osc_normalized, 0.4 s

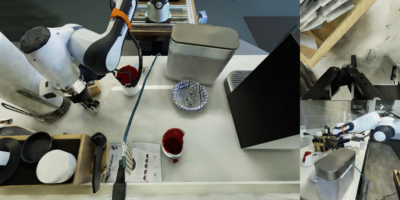R 756 -265 11, 4 -2 -100, 37 93 0, 49. Camera 982 5 557, -46 -3 -89, -6 100 0

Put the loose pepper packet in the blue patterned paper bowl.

[0.002, 0.000, -0.001, 0.000, 0.000, 0.000, -0.13]
